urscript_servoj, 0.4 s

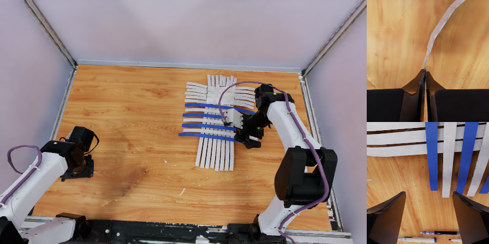R joints -1 111 85 -67 -16 -82, 341 -295 68, -6 29 -96, 98 -15 -11, 69. L joints -6 78 45 -61 -20 -106, 196 308 55, -4 34 -94, 99 16 1, 1. Camera 49 -48 855, 41 1 -91, 2 -100 0
servoj([-0.0209, 1.9448, 1.4855, -1.1757, -0.2864, -1.4287]) # right
rq_move(53) # right
servoj([-0.1081, 1.3593, 0.7865, -1.0672, -0.3437, -1.8517]) # left
rq_move(252) # left

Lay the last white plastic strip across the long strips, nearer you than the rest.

servoj([0.0098, 1.9022, 1.4448, -1.1225, -0.4639, -1.3335]) # right
rq_move(49) # right
servoj([-0.2521, 1.3349, 0.8772, -1.0992, -0.4644, -1.8052]) # left
rq_move(255) # left
